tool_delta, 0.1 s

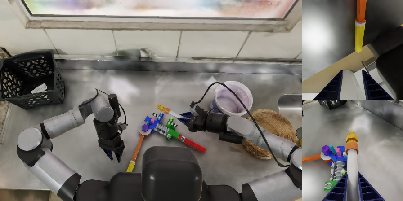R 152 1047 374, -78 51 36, 48 12 87, 19. L -143 1056 173, 16 83 -54, 87 -38 -32, 38. Camera 1181, 1 92 40, 100 -1 0

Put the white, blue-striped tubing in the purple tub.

R524534468498492493481 L500500500500500500501
